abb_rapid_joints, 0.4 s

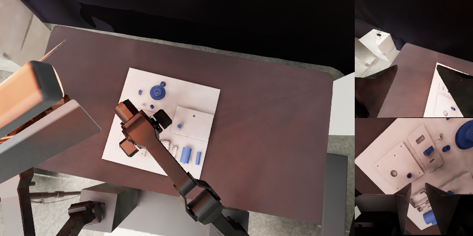R joints 48 129 115 -71 0 0, 304 89 79, 5 6 -100, 74 -67 0, 29. L joints 18 74 80 -45 1 -1, 352 362 302, 75 23 -63, 31 -95 2, 85. Camera 221 -38 965, 17 3 -98, 13 -99 -1
T_ROB_R: MoveAbsJ [48.1,128.8,114.6,-71.3,0.1,0.5], vmax, fine, tool0;
T_ROB_R: g_MoveTo 28.8;
T_ROB_L: MoveAbsJ [18.0,73.7,79.8,-45.1,0.9,-0.7], vmax, fine, tool0;
T_ROB_L: g_MoveTo 84.9;

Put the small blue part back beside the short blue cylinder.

T_ROB_R: MoveAbsJ [51.3,133.8,115.5,-67.9,0.1,0.6], vmax, fine, tool0;
T_ROB_R: g_MoveTo 29.5;
T_ROB_L: g_MoveTo 86.0;
